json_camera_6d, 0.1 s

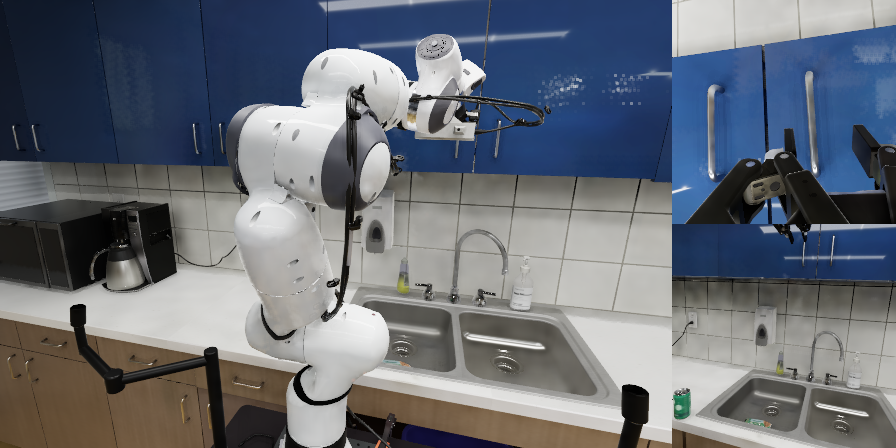R 327 -254 963, 41 25 88, -89 -12 44, 46. Camera 878, 0 -97 -25
{"arm": {"position": [0.327, -0.254, 0.963], "rotation": [-0.215, 0.962, -0.169, -0.889, -0.120, 0.442], "gripper": 0.046}}

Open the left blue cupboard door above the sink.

{"arm": {"position": [0.329, -0.258, 0.965], "rotation": [-0.207, 0.964, -0.165, -0.891, -0.117, 0.438], "gripper": 0.046}}
